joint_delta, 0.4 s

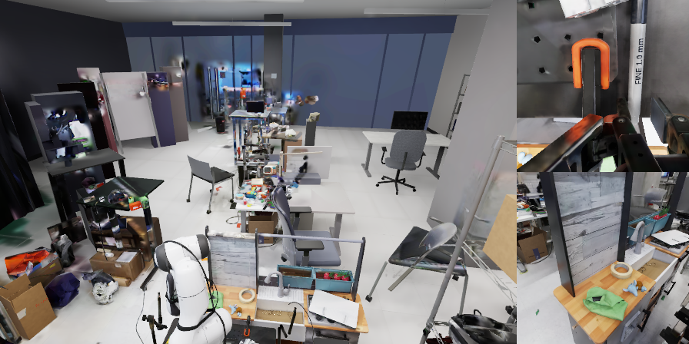R joints 44 18 -12 -157 -14 172 45, 312 185 336, 1 -10 -99, -1 99 -10, 26. Camera -661 -335 1710, 91 15 -40, 16 -99 0

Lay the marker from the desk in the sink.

R497525503507502518500501
